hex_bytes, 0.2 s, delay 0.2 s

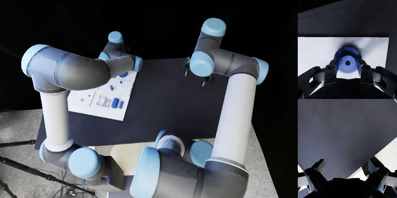R 216 694 503, 0 100 0, 77 0 -64, 85. L -176 968 768, 0 100 0, 98 0 -19, 37. Camera 1007, 0 87 50, 100 0 0

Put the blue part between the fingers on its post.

800800800800800800000800800800800800800FFC
